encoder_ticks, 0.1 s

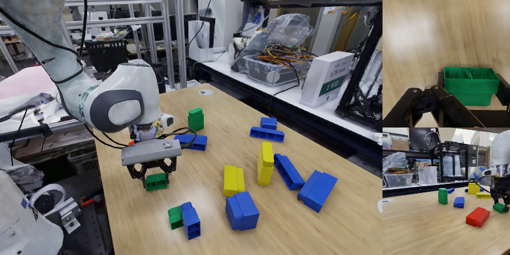R joints -8 -1 7 -166 -18 162 -54, 323 -6 22, -6 -11 -99, -94 35 2, 63. Camera 214 -398 474, 44 71 -55, 83 -55 -4
1963,2034,2128,158,1846,3889,1438,63

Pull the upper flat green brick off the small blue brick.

1963,2027,2128,154,1851,3888,1433,30
